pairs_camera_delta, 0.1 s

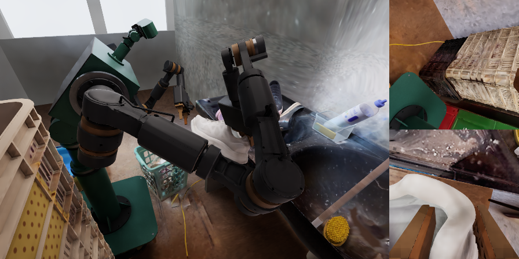R 174 37 615, 34 76 56, 55 32 -77, 21. L -54 -48 919, 9 95 -31, -24 -29 -93, 72. Camera 499, 0 -83 -57

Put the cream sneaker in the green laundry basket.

R: position x=-39 y=+1 z=+52 rotation rx=-0.4 ry=-5.0 rz=-0.6 grip=-21 | L: position x=+0 y=+0 z=+0
